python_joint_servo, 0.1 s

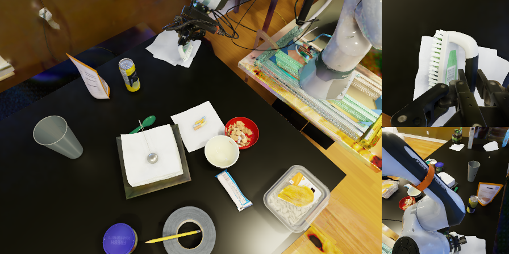R joints -41 25 -22 -132 90 157 -2, 242 -498 91, 39 -21 -89, 53 -74 41, 18. Camera 733 93 825, -31 -33 -89, -74 67 0
arm.servo_j([-0.712, 0.437, -0.387, -2.296, 1.572, 2.745, -0.035])
arm.gripper.move(0.018)

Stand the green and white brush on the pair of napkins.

arm.servo_j([-0.803, 0.442, -0.384, -2.267, 1.836, 2.615, -0.497])
arm.gripper.move(0.000)
